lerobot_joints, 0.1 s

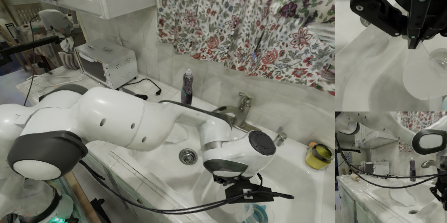R joints -41 37 -2 -86 10 123 -94, 546 -464 8, 9 8 -99, 73 -69 1, 4. Camera 187 -490 687, 51 50 -70, 70 -72 0
{"j1.pos": -40.9, "j2.pos": 37.5, "j3.pos": -1.8, "j4.pos": -85.6, "j5.pos": 9.7, "j6.pos": 123.2, "j7.pos": -94.0, "grip.pos": 4}

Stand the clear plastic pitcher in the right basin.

{"j1.pos": -42.3, "j2.pos": 36.8, "j3.pos": -0.4, "j4.pos": -87.4, "j5.pos": 12.7, "j6.pos": 124.6, "j7.pos": -95.7, "grip.pos": 1}
